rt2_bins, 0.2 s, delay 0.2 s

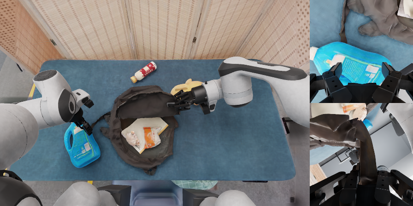R 436 -38 210, -27 94 -20, -83 -12 55, 10. L 331 350 122, -27 -5 -96, -53 -83 19, 75. Camera 150 6 878, 40 3 -92, 5 -100 -1

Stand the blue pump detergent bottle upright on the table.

0 128 128 128 128 128 128 255 139 139 126 133 136 155 30
